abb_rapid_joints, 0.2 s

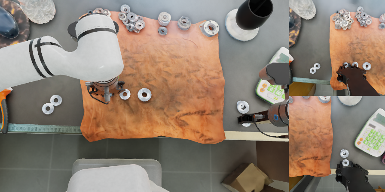R joints 13 45 -87 -112 -86 -101 213, 221 -370 15, 0 0 -100, -1 -100 0, 39. L joints -93 -88 124 78 90 101 -263, 300 27 21, 0 0 -100, 9 -100 0, 21. Camera 150 -1 698, 20 -10 -97, -2 -99 10
T_ROB_R: MoveAbsJ [12.6,45.5,-86.6,-111.9,-85.6,-100.8,213.1], vmax, fine, tool0;
T_ROB_R: g_MoveTo 38.6;
T_ROB_L: MoveAbsJ [-92.6,-88.3,123.9,78.1,89.6,101.2,-263.3], vmax, fine, tool0;
T_ROB_L: g_MoveTo 21.2;

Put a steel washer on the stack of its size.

T_ROB_R: MoveAbsJ [12.6,46.0,-87.2,-111.9,-86.1,-100.5,213.0], vmax, fine, tool0;
T_ROB_R: g_MoveTo 36.1;
T_ROB_L: MoveAbsJ [-92.1,-88.7,124.1,78.3,89.9,100.9,-263.3], vmax, fine, tool0;
T_ROB_L: g_MoveTo 17.0;
